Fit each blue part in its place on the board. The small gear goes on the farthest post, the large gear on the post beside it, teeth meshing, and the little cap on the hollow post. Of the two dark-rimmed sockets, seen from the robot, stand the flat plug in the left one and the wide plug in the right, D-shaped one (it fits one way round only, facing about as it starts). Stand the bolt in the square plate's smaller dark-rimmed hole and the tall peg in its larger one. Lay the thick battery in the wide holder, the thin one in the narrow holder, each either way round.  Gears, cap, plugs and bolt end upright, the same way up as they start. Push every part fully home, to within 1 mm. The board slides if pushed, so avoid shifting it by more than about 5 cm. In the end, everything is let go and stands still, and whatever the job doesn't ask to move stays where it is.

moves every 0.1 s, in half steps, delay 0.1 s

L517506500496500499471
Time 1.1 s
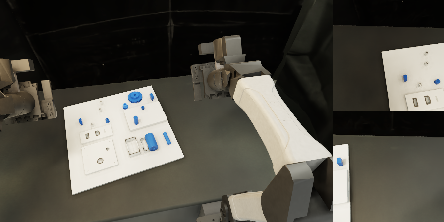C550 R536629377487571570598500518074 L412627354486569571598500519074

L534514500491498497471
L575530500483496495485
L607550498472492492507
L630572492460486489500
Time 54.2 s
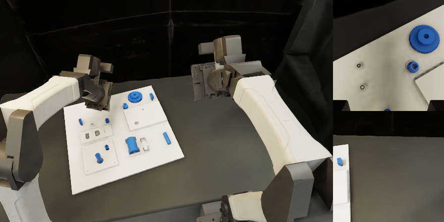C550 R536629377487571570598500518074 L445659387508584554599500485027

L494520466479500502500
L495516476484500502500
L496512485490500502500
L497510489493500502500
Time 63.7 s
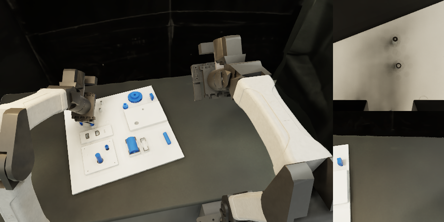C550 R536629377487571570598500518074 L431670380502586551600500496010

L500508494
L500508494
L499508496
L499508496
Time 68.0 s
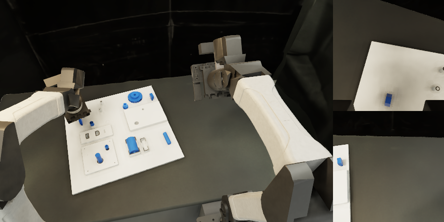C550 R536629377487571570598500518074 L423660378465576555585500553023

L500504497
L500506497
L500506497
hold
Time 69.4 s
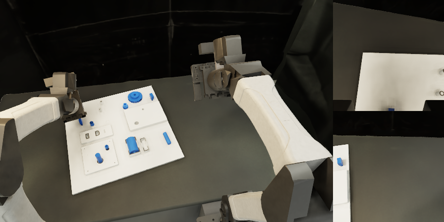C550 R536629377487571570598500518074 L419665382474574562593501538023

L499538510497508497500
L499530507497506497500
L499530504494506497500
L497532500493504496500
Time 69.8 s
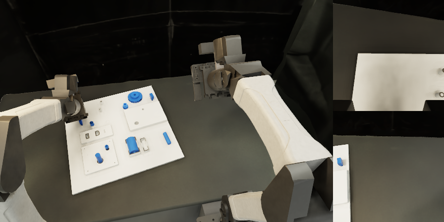C550 R536629377487571570598500518074 L419667383475573564593501536023

L499532499491504497500
L499532499491504497500
L499530499491504497500
L496524499493504496500
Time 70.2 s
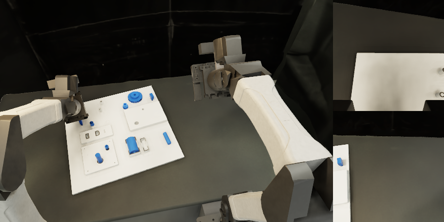C550 R536629377487571570598500518074 L419668383475573563593501536023

L497512500
hold
hold
L503496503
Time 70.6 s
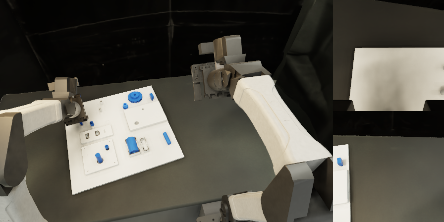C550 R536629377487571570598500518074 L419671383477576561594501534023

L500496503
L500496503
L500496503
hold
L500496503
L500496503
hold
L500496503501500501476
L500498500501500501476
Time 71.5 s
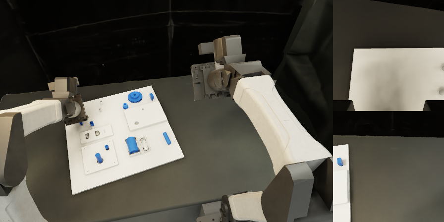C550 R536629377487571570598500518074 L419671383478575562594500534017

L500500500500500500489
L501500499500500500493
L501500499500500500493
L500500500500500500493
L501494499
L501486499503500500493
L501476499506500500493
L501466499508500500493
L504454493507500498493
L510440487507500498493
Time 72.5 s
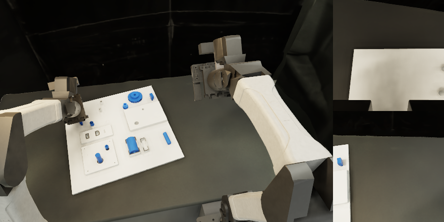C550 R536629377487571570598500518074 L419671383478575562594500534007

L521414470501500496493
L530398454498500493493
L548412427490500487493
L566436403484500485493
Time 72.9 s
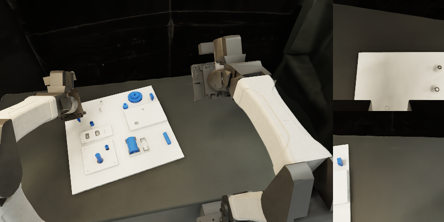C550 R536629377487571570598500518074 L420661381478575563594499534007

L564494394477498483493
L554540399474496483493
L527572423477494486493
L508582443479494490493
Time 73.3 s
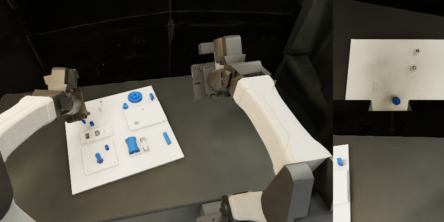C550 R536629377487571570598500518074 L429657371484578560594495533007

L500558469489496495493
L498544487494496494493
L498536493
L499530496
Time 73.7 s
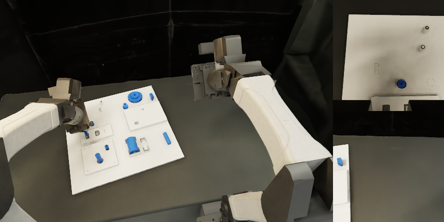C550 R536629377487571570598500518074 L430664367485583554594495533007

L497522494
L496518493
L496518493
L496518490
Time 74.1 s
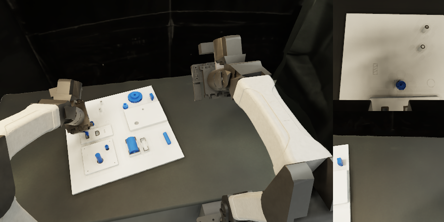C550 R536629377487571570598500518074 L430665367485582555594495533007

L496518490
L497516492
L500508497
hold
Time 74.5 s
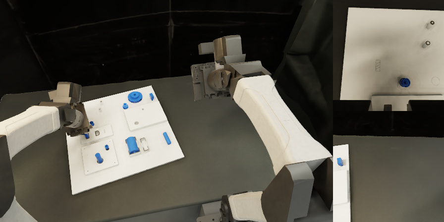C550 R536629377487571570598500518074 L429667366485583554594494535007

hold
hold
hold
hold
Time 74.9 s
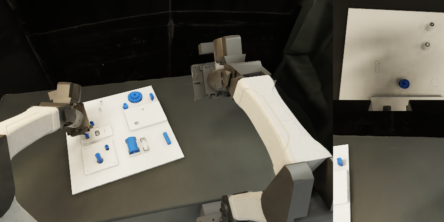C550 R536629377487571570598500518074 L429667366485583554593493535007

L500508497496500501493
L499516499
L500518497494500503493
L499512496
L493510493496498504493
L484512490494496509493
L480512489495494511493
L474512486495492514493
L474512489496492516493
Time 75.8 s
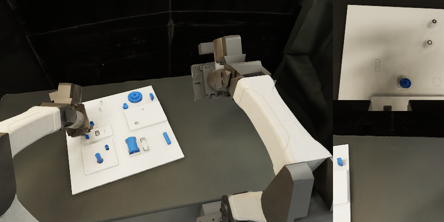C550 R536629377487571570598500518074 L429669366485583553593494536007

L474512492495492514493
L479512496495494511493
L482512502495496511493
L487512502502500510493
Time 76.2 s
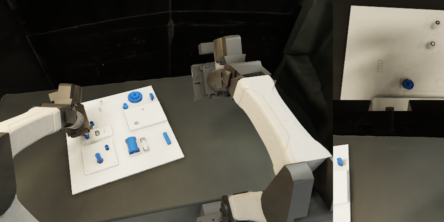C550 R536629377487571570598500518074 L429669366483583553593495537007

L493514499510506507493
L498516493513506513493
L503516486513506515493
L504514484510504518493
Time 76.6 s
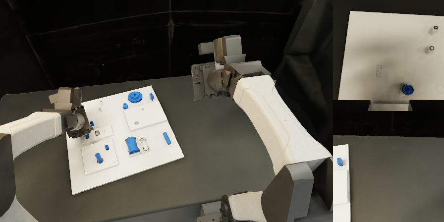C550 R536629377487571570598500518074 L428670368483579559593493536007

L503516483509502520493
L503516483503502517493
L501516484499502513493
L501514484494502509493
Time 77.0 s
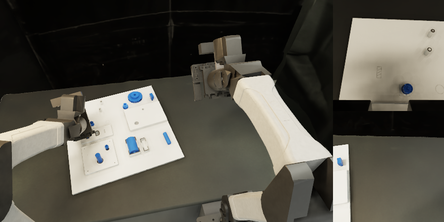C550 R536629377487571570598500518074 L429671368478573565593496536007

L501514484493502507493
L501514484494504506493
L501514484494504506493
L501514484493502504493
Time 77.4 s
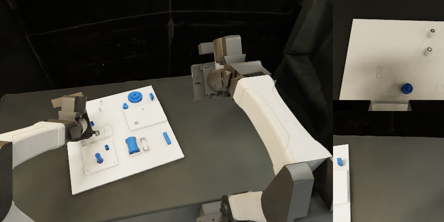C550 R536629377487571570598500518074 L429671368477572566593497536007

L501514484493502504493
L501514484493502504493
L501514484493502504493
L501512484492502503493
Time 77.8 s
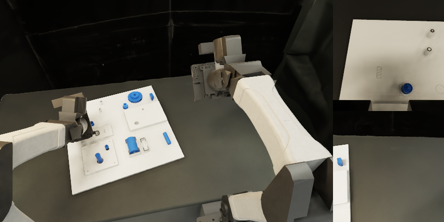C550 R536629377487571570598500518074 L429671368477571566593498536007

L501512484492502503493
L501512484492502503493
L501512484492502503493
L500512486492502503493
L500512486493502502493
L501512487493502502493
L501512487493502502493
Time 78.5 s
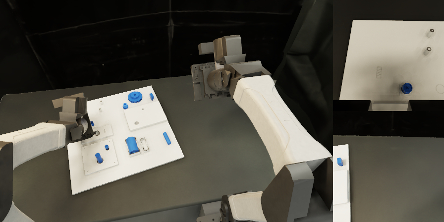C550 R536629377487571570598500518074 L429671368476571566594498535007

L501512487493500502493
L501512487492500500493
L501510487492500500493
L501510487493502499493
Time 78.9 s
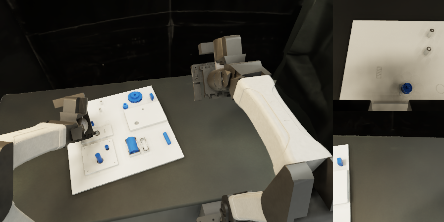C550 R536629377487571570598500518074 L429671368476571566594499535007

L501510487493500499493
L500510489493500499493
L500508489494500500493
L500508492
L500508492
L500506492
L498506490
L500506492
L500506492
L498506493
L498506493
L498506493
L498506493
L498506493504500504493
L500504494511502508493
L501506493517502508493
L500502494520502508493
L498504493516502507493
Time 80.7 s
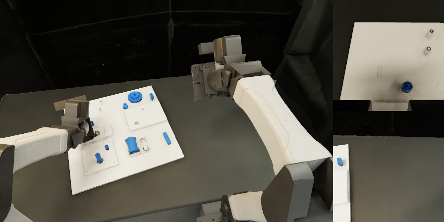C550 R536629377487570570598500518074 L429671367473567570594500535007

L500506492511502505493
L501510490503502503493
L503512491
L501514490
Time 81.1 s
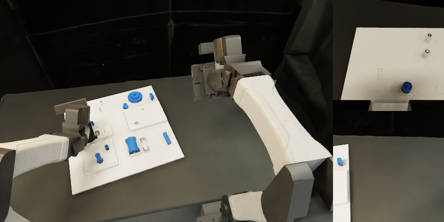C550 R536629377487570570598500518074 L429671367472562574593500536007

L501516490
L501516490
L501516490
L501516490
L501516490
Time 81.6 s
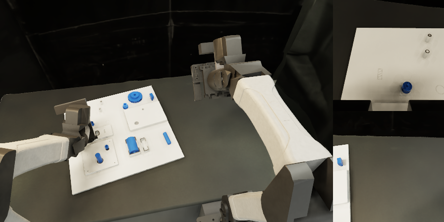C550 R536629377487570570598500518074 L429671367472561574593500536007

L501514490
L501514490
L501514490
L501516490
L501516490
L501514490
L501516490
L501516490
L501514490
L501506493
L501498496
L501498496494502500514
L501500496496504499513
L501498496496504499512
L506492508
L506492508
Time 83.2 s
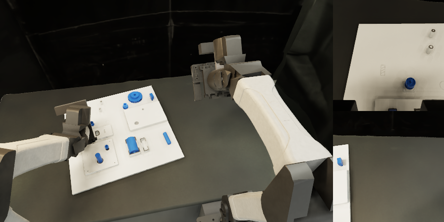C550 R536629377487570570598500518074 L428672365470563572593502536020

L506492508
L506492508
L506484508504504496500
L506478508507504496500
L506464508510504496500
L506452508515504496500
L509442517515506496500
L510432527517506497500
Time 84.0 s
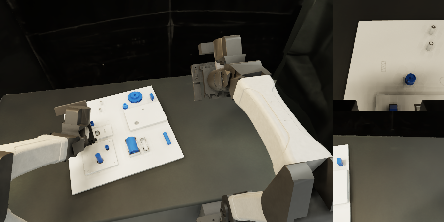C550 R536629377487570570598500518074 L428672364471565571593503536020

L526416562515512496500
L545402588513522496500
L573402629506536494500
L593400663507546490500
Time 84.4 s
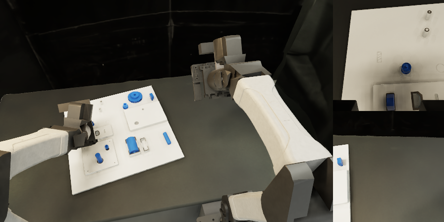C550 R536629377487570570598500518074 L432672362476574562596508528020

L603402681505554489512
L610406682505558486512
L609412672504558487506
L604418663503558486500
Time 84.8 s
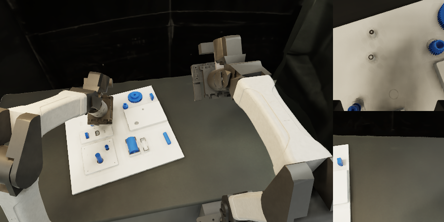C550 R536629377487570570598500518074 L445670380492586550600507503033

L584424635508548489500
L564426612514536488500
L537428583523522491500
L524428576531512491500
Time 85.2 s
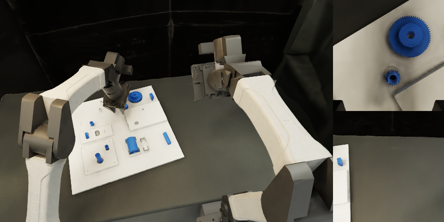C550 R536629377487570570598500518074 L457669391506593536598502480032

L515430576538506490500
L515426590544504489500
L518424602548502488500
L517424606551502488500
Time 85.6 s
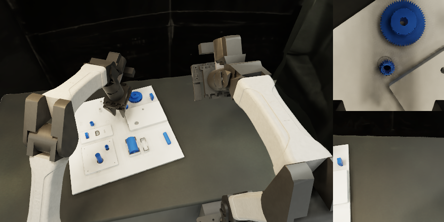C550 R536629377487570570598500518074 L457669388506596529597501477032

L517430603551500488500
L514446589544500489500
L515454582541500490500
L515454576538500490500
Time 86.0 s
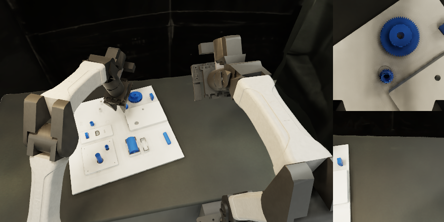C550 R536629377487570570598500518074 L458666392508594534597501475032

L514458569535500492500
L512460559531498494500
L508466549525498494500
L505470538521498495500
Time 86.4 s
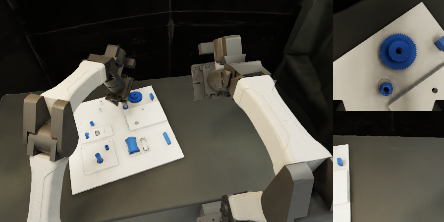C550 R536629377487570570598500518074 L459664397510591541597500475032

L503474528517498497500
L502480518511498497500
L499492510
L497506500
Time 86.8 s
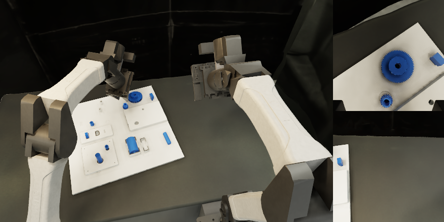C550 R536629377487570570598500518074 L460659401512586549597501475032

L496512496
L496512496
L497512494
L497512494
L497512494
L497512494
L497512494
L497510494
L500510494
L500510494
L500510494
L500522500
L499534507
L499552516
L497572523
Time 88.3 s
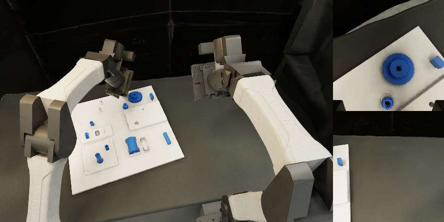C550 R536629377487570570598500518074 L460659402512586550597501476032

L499574524
L500564523
L503546517
L504538515
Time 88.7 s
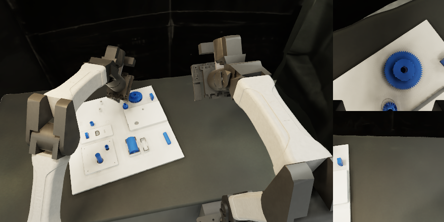C550 R536629377487570570598500518074 L459667403511587548597500476032

L503532511
L503532508
L502532507
L501532504
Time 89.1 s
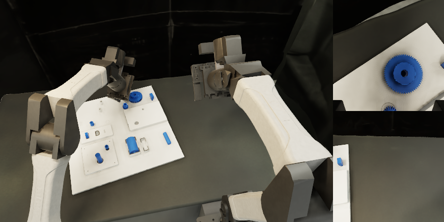C550 R536629377487570570598500518074 L459667404512586549597501476032

L501532504
L501532504
L500528503
L501518501
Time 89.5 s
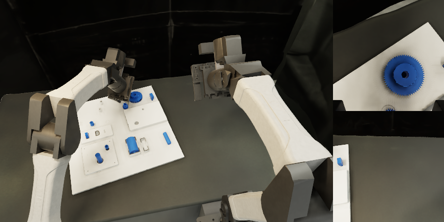C550 R536629377487570570598500518074 L459670405512586549597501476032

L501506501
L501496504
L501494501
L500496500
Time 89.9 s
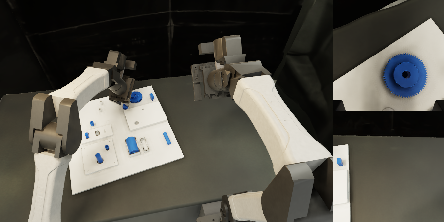C550 R536629377487570570598500518074 L459672405511587549597500476032

L500496500
L501496499
L500496500
L500496500
L501496499
hold
L501496499
L503496497
L504494499
L504494499
L504494499
L504494499
L504494499
L504494499
L504494499
L504494499
L501494499
L501494499
L500494500
L500494500
L500494500
L500494500
L500494500
L500494500
L501496501
